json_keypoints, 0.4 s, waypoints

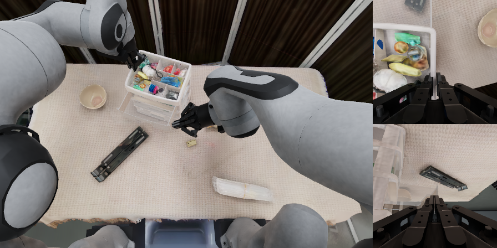R 395 -20 174, 2 79 -62, -100 2 -1, 1. L 618 137 223, -1 0 -100, 37 93 0, 5. Camera 133 -35 842, 36 -2 -93, -5 -100 1
{"right": {"points": [392.9, -114.8, 248.0, 405.9, -20.5, 174.2, 384.5, -20.1, 174.0]}, "left": {"points": [618.5, 136.4, 343.4, 622.5, 148.6, 223.5, 613.3, 125.5, 223.4]}}

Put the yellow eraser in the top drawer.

{"right": {"points": [369.0, -135.5, 257.9, 389.2, -57.7, 168.3, 369.8, -53.1, 170.2]}, "left": {"points": [615.8, 137.8, 334.4, 618.6, 146.6, 214.4, 611.3, 127.9, 214.5]}}
